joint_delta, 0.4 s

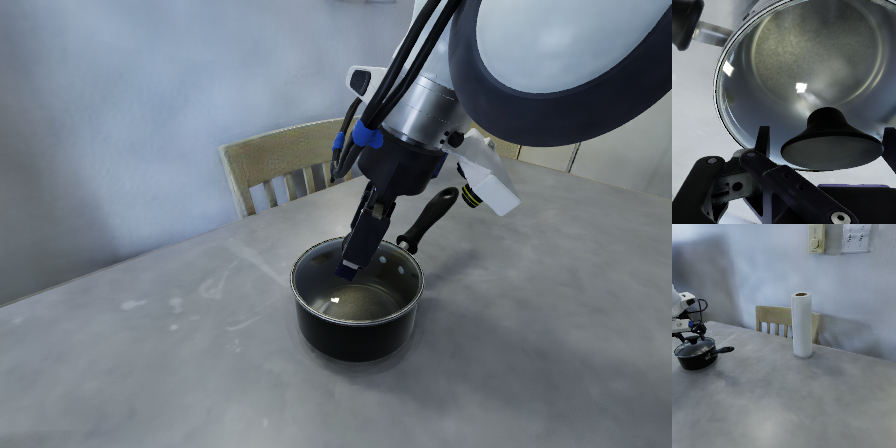R joints 15 25 5 -121 13 166 -30, 620 227 112, 28 20 -94, -58 81 -1, 82. Camera 383 450 356, 65 -55 -52, -65 -76 -2

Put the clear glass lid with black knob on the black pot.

R500489499494500493501501
